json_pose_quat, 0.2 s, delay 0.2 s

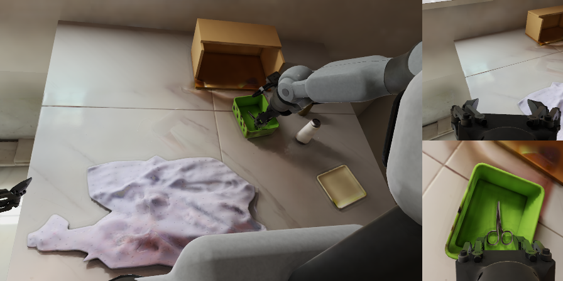R 572 -232 21, 25 -6 -97, 51 -84 18, 49. L 298 447 227, 75 -31 -58, -39 -92 -1, 89. Camera -12 202 857, 51 -24 -83, -12 -97 21
{"right": {"position": [0.572, -0.232, 0.021], "rotation": [0.064, 0.953, 0.274, 0.113], "gripper": 0.049}, "left": {"position": [0.298, 0.447, 0.227], "rotation": [0.087, 0.869, -0.180, 0.452], "gripper": 0.089}}

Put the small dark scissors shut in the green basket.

{"right": {"position": [0.569, -0.232, 0.026], "rotation": [0.064, 0.954, 0.270, 0.112], "gripper": 0.064}}
